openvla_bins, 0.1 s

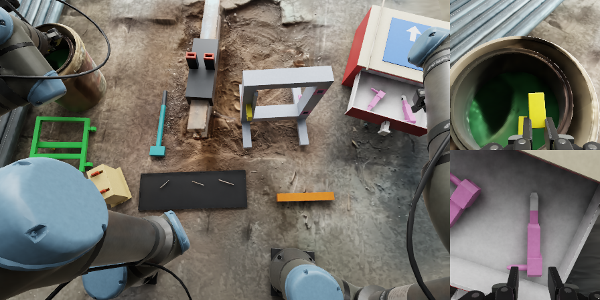R 614 -130 729, 6 34 94, 100 -2 -5, 32. L -531 -304 699, -32 -27 91, 82 -56 12, 15. Camera 831, -4 -27 -96

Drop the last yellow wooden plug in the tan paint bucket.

128 128 128 128 128 128 94 123 127 129 129 128 129 0
